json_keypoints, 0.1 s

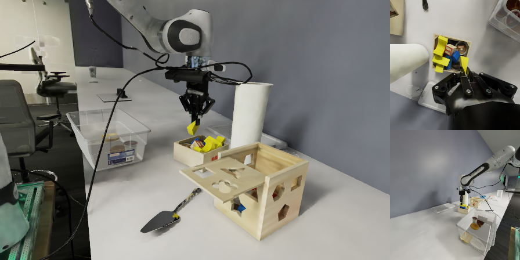R 570 97 123, -1 -1 -100, -55 83 0, 12. Camera 209 -628 359, 42 85 -31, 90 -43 5
{"arm": {"points": [570.5, 98.4, 243.3, 578.6, 83.8, 123.3, 560.9, 110.8, 123.2]}}

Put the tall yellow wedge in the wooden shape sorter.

{"arm": {"points": [561.0, 71.9, 281.0, 566.1, 63.0, 161.0, 555.7, 80.1, 161.0]}}
